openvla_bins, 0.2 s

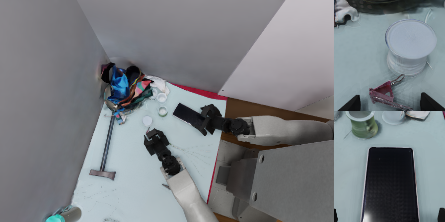R 149 30 916, -67 -20 71, 49 -84 23, 89. L -79 111 944, -46 -53 71, 84 -52 15, 55. Camera 966, 0 -27 -96

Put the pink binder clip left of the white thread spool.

128 128 128 128 128 128 255 124 123 134 128 128 128 149
